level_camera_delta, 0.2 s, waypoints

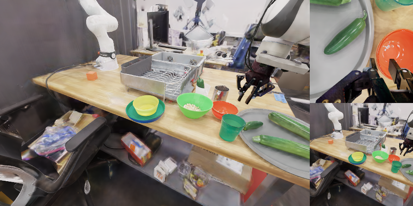R 373 288 480, -24 96 -13, -91 -18 38, 26. Camera 390, 1 54 84, 100 -1 0

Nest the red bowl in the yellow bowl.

R501501504504499500501
